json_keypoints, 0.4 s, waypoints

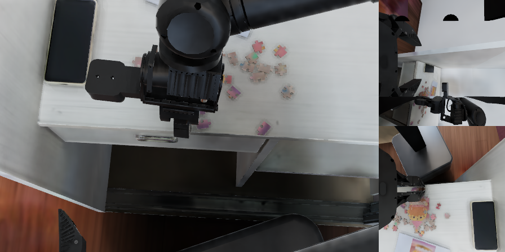R 351 -22 19, -1 0 -100, 91 -41 -1, 14. L 267 234 157, 95 -15 -26, -16 -99 -2, 108. Camera 149 33 797, 24 -7 -97, -30 -95 0
{"right": {"points": [351.7, -21.1, 139.5, 335.1, -14.6, 19.6, 365.9, -28.6, 19.3]}, "left": {"points": [152.3, 252.0, 189.1, 256.3, 170.8, 156.1, 277.0, 296.9, 158.7]}}

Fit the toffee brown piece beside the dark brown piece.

{"right": {"points": [359.5, -61.1, 152.5, 344.9, -54.9, 32.6, 373.1, -67.7, 32.5]}}
